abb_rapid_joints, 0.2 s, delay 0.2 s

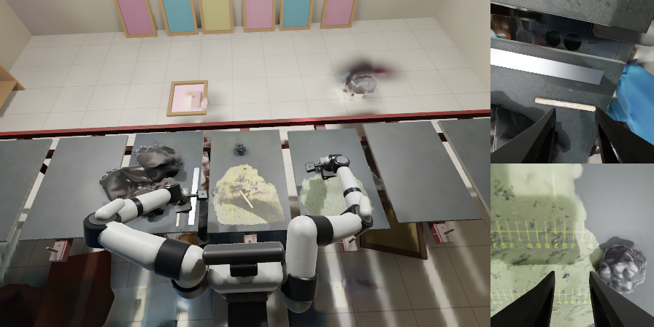R joints -32 51 -29 -73 -29 -1 -74, 496 -405 37, 1 0 -100, 100 2 1, 34. L joints -82 64 -102 -111 24 38 -38, 322 265 102, 0 0 -100, -98 -19 0, 39. Camera -131 -14 1196, 53 1 -85, -3 -100 -2
T_ROB_R: MoveAbsJ [-31.8,51.2,-28.6,-73.0,-29.2,-1.4,-74.1], vmax, fine, tool0;
T_ROB_R: g_MoveTo 34.5;
T_ROB_L: MoveAbsJ [-81.8,64.1,-102.2,-110.7,23.9,37.9,-38.1], vmax, fine, tool0;
T_ROB_L: g_MoveTo 38.5;

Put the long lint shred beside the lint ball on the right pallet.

T_ROB_R: MoveAbsJ [-35.1,46.5,-36.1,-84.0,-30.7,10.5,-77.7], vmax, fine, tool0;
T_ROB_R: g_MoveTo 36.0;
T_ROB_L: g_MoveTo 39.5;
